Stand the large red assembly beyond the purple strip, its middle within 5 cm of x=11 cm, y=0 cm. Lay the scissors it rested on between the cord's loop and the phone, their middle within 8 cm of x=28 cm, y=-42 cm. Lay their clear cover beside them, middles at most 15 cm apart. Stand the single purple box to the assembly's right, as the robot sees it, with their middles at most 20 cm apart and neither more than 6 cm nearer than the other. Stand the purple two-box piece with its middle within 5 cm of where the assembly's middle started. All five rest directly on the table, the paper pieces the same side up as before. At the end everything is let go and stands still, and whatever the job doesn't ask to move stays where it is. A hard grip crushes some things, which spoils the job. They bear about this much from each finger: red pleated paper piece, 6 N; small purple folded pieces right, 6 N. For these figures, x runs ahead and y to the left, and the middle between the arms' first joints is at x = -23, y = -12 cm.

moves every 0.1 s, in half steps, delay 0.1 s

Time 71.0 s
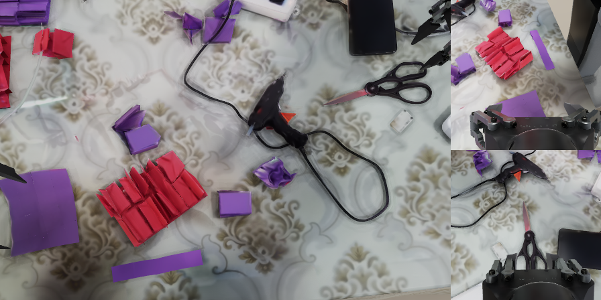C571 R582702361467594493481500598047e619587289 L425701292550586494488500401100e370611212

hold
hold
hold
hold
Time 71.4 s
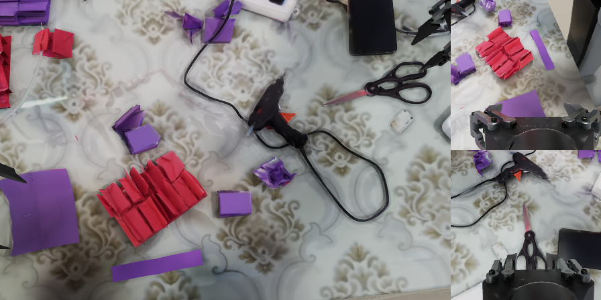C571 R582702361467594493481501598047e619587289 L425701292550586494488500401100e370611212

hold
hold
hold
hold
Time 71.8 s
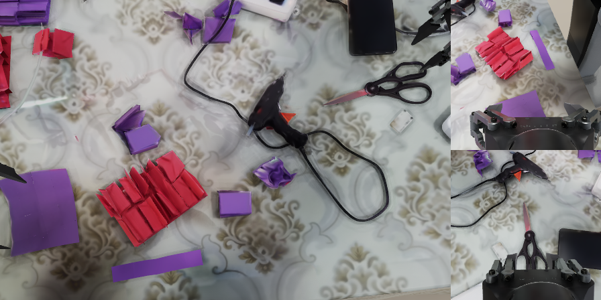C571 R582702361467594493481501598047e619587289 L425701292550586494488500401100e370611212

done
